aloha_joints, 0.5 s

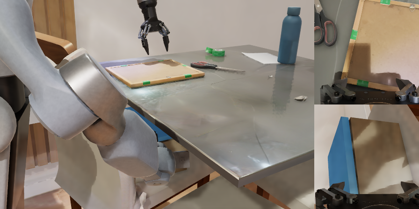R joints -21 78 -66 48 121 -21 -24, 392 180 -220, 8 90 -42, -2 -42 -91, 102. L joints 105 25 -41 -81 -58 11 51, 461 465 52, 17 -28 -95, -86 -50 0, 92. Camera 263 -749 319, 15 92 -36, 99 -16 0
[1.833, 0.441, -0.721, -1.406, -1.005, 0.184, 0.885, 0.89, -0.363, 1.353, -1.155, 0.841, 2.103, -0.371, -0.419, 0.99]

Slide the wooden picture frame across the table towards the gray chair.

[1.731, 0.385, -0.644, -1.466, -0.918, 0.157, 0.908, 0.90, -0.371, 1.374, -1.152, 0.841, 2.117, -0.371, -0.393, 0.99]
